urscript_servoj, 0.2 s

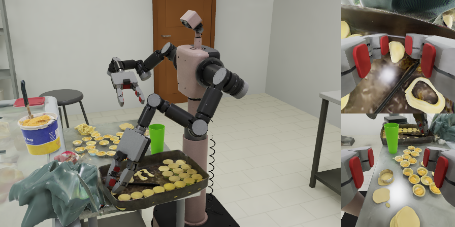R joints -52 55 -135 85 -70 64 -73, 370 -61 202, -2 91 -41, 100 1 -3, 106. L joints -124 -75 116 -95 -5 96 -43, 608 529 24, 51 18 -84, 31 -95 -2, 38. Torso joints 88. Base. Camera 814 1850 845, -31 -89 -34, -94 33 0
servoj([-0.9012, 0.9537, -2.3520, 1.4844, -1.2132, 1.1252, -1.2706]) # right
rq_move(1) # right
servoj([-2.1596, -1.3134, 2.0289, -1.6645, -0.0901, 1.6674, -0.7449]) # left
rq_move(163) # left
set_torso([0.088])
set_base([0.000, 0.000, 0.0000])

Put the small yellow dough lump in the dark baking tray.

servoj([-2.1901, -1.3128, 2.0291, -1.6709, -0.0985, 1.7060, -0.7449]) # left
rq_move(168) # left
set_base([0.000, 0.000, 0.0001])
